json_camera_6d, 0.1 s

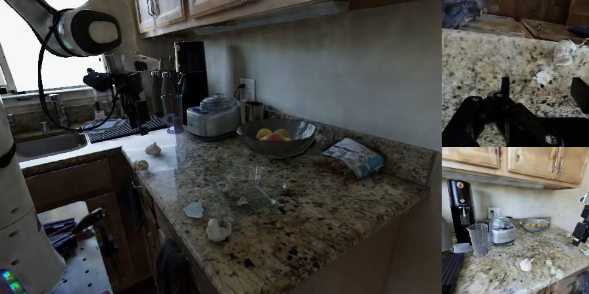R -244 -51 747, 6 90 44, -62 -31 72, 71. Camera 386, -5 -93 -37
{"arm": {"position": [-0.244, -0.051, 0.747], "rotation": [-0.780, 0.316, -0.539, -0.623, -0.312, 0.718], "gripper": 0.071}}

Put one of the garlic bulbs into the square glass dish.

{"arm": {"position": [-0.273, -0.018, 0.820], "rotation": [-0.743, 0.288, -0.604, -0.667, -0.253, 0.700], "gripper": 0.072}}
